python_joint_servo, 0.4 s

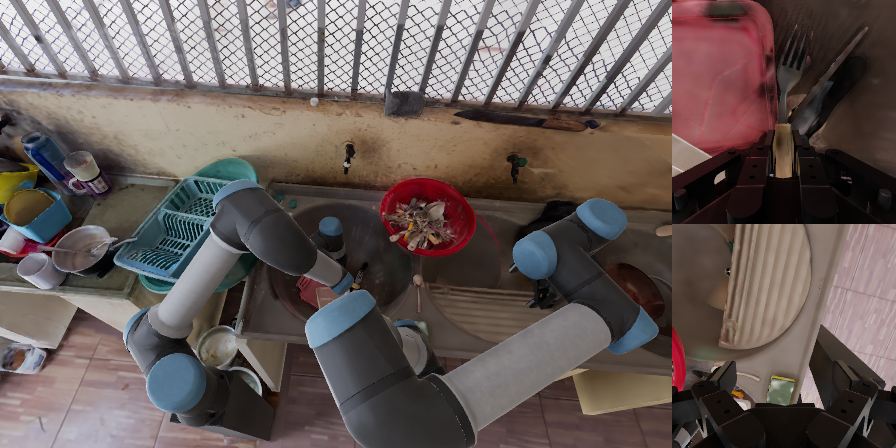R joints -239 -116 116 -88 -90 17, 267 -494 294, -2 3 -100, -97 -23 2, 85. L joints -223 -37 103 -154 -105 -111, 476 -46 -181, -20 -15 -97, 91 -39 -13, 15. Camera -118 -49 1072, 56 2 -83, 8 -100 2
right.servo_j([-4.174, -2.018, 2.028, -1.541, -1.575, 0.304])
right.gripper.move(0.085)
left.servo_j([-3.895, -0.642, 1.800, -2.685, -1.826, -1.934])
left.gripper.move(0.015)

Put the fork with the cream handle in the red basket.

left.servo_j([-3.885, -0.683, 1.802, -2.649, -1.827, -1.925])
left.gripper.move(0.000)
